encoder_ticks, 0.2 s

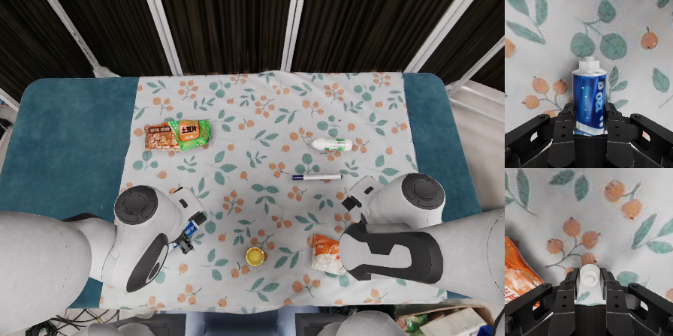R joints -61 3 41 -170 -21 171 -83, 300 -329 24, -1 -2 -100, 64 -77 0, 24. L joints 41 0 -59 -173 2 173 -15, 283 151 26, 0 0 -100, -77 -63 0, 28. Camera 157 -37 853, 35 0 -94, 0 -100 0
1354,2081,2515,114,1804,3995,1099,24,2510,2052,1374,79,2072,4022,1874,28

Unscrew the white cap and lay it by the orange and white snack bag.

1350,2091,2519,113,1816,4009,1090,0,2510,2052,1374,79,2074,4022,1873,0
